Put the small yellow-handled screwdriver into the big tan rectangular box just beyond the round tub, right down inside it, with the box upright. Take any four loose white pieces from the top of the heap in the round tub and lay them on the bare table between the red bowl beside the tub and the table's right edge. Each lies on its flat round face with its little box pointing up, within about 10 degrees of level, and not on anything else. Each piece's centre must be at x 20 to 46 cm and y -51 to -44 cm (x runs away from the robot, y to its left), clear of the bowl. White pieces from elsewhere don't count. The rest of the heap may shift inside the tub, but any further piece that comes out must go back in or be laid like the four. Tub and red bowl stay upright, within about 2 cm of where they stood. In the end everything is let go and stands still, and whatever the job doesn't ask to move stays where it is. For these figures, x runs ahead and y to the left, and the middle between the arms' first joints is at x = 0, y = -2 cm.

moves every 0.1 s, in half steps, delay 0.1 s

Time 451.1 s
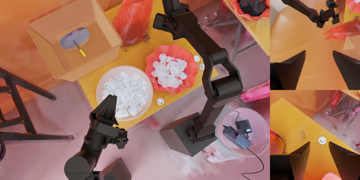C575 R540675368518583553597493477042 L482623281536487592468591526059

R356472390475410472500
R363472373475404470500
R376470362477402470500
R399470358481406472500
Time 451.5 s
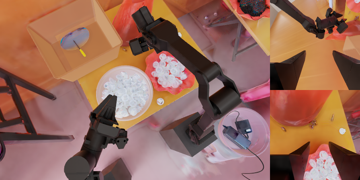C575 R515669347505589546591477535042 L482623281536487592468591526059

R422474364484414474500
R445478382488426479500
R466484410492442483500
R483490444493464489500
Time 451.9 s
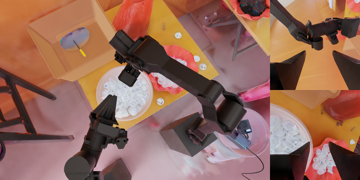C575 R500664320495594535548472583042 L482623281536487592468591526059

R494496479496486496500
hold
hold
hold
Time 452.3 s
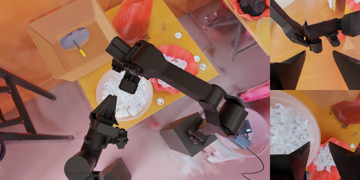C575 R499663317495594533542472586042 L482623281536487592468591526059

hold
R494504495498494498500
R484520478495474491500
R474540457487450485500
R469556443482434478500
R472556439482432478500
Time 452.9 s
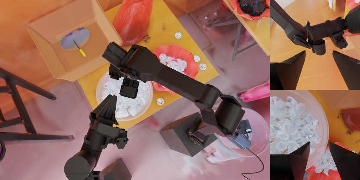C575 R495670310494597524513477596042 L482623281536487592468591526059

R477548444484442482500
R487530463489462489500
R495512486494484495500
R500504496
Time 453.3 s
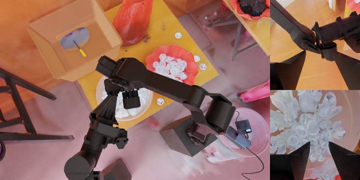C575 R492676302497599515483485597042 L482623281536487592468591526059

hold
hold
hold
R500512502500506498482
R496524502500510496482
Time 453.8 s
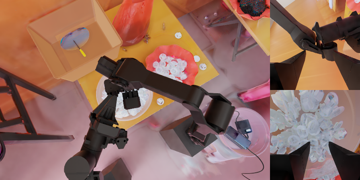C575 R492677302497599515484485598032 L482623281536487592468591526059

R496530504501512494492
R494528503501512494509
R496522504500508496500
R500520504
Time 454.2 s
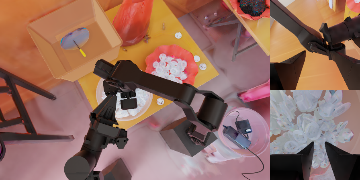C575 R491682303502599515491485599024 L482623281536487592468591526059

R500518502
R502516502
R500508500500498500483
R500502502500500500483
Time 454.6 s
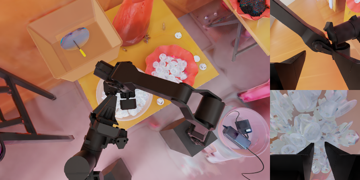C575 R491685303502599515491485598014 L482623281536487592468591526059

R500500502500500500493
R500500500500500500495
R500500500500500500495
R500500500500500500495
R502488502
R504476504
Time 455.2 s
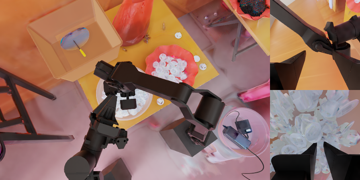C575 R491685303502599515491485598013 L482623281536487592468591526059

R505470507
R505470507
R503470506
R504472504
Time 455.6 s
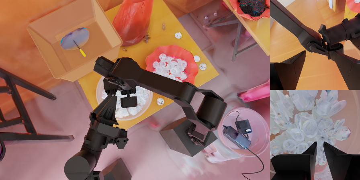C575 R492680304503599515491485598013 L482623281536487592468591526059

R502468502
R502468500
R500470500
R500470498
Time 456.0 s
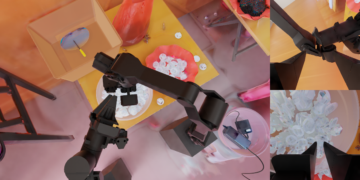C575 R492674305503599515491485598013 L482623281536487592468591526059

R500468500
R500474500
R500472500
R500472500
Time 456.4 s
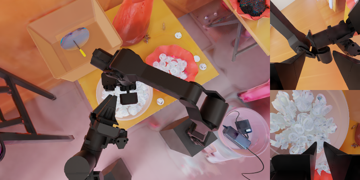C575 R492668305502599515491485598012 L482623281536487592468591526059

R502470498
R502472498
R500470500
R500482500
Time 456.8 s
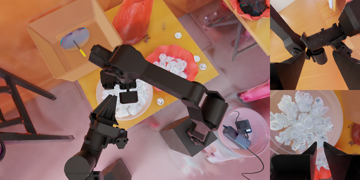C575 R492662305502599515491485598012 L482623281536487592468591526059

R500494500
hold
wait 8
R503500506498506500490
R510504525498518502490
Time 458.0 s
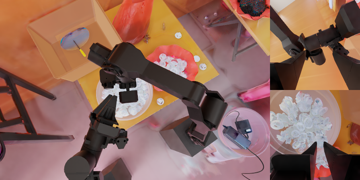C575 R492661305503599515491485598012 L482623281536487592468591526059

R521510554495534506490
R537516578491552507490
R553520597489568509490
R568524611489578509490
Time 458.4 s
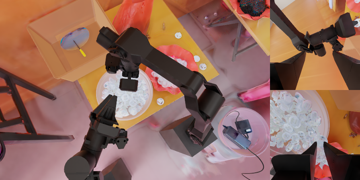C575 R499664320503600509525490596012 L482623281536487592468591526059

R589528621489586511490
R609530621489592513490
R626532616489594513490
R635532605491594513490
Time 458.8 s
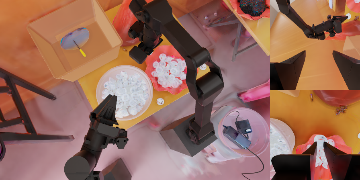C575 R520670344498600501578501563012 L482623281536487592468591526059

R642534590491590513490
R642530574491584513490
R631526556493574511490
R615522539495562510490
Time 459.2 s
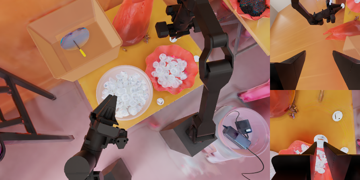C575 R545676358491600498598509514012 L482623281536487592468591526059

R586518524495546508490
R551512513498526504490
R520504506500510502490
hold
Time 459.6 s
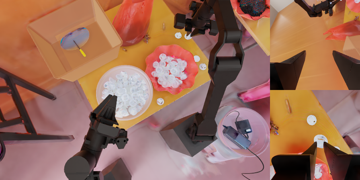C575 R560679363486599499598513486012 L482623281536487592468591526059

hold
hold
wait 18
R500512502
R500526500
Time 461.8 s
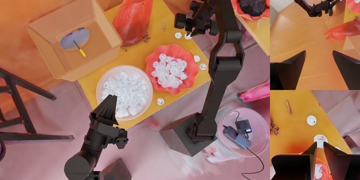C575 R560680363486599499598514486012 L482623281536487592468591526059

R500532500
R500530500
R500528500
R500530500
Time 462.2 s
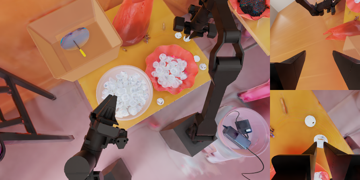C575 R560686363486599499598514486012 L482623281536487592468591526059

R502530500
R500532500
R500532500
R498532500
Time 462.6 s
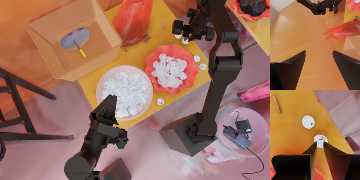C575 R560692363486599499598514486012 L482623281536487592468591526059

R500522500
R502516498
R500512498
R500512498
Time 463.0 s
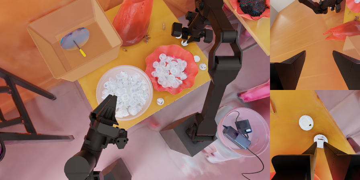C575 R560695363486599499598514486012 L482623281536487592468591526059

R500512500
R500510498498500500514
R500506498498500500514
R500506498498500500513
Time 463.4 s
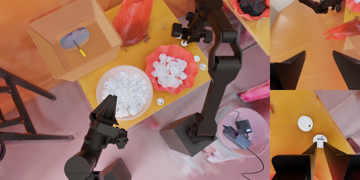C575 R560697363486599499598514486029 L482623281536487592468591526059

hold
hold
hold
hold
